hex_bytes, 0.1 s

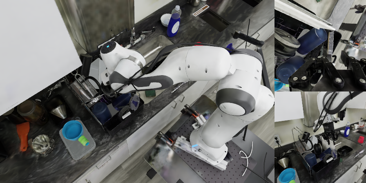R -45 946 473, 20 98 -8, 89 -22 -40, 40. Camera 1367, 0 89 45, 100 0 0

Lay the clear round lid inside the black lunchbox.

8008008008008008008C4
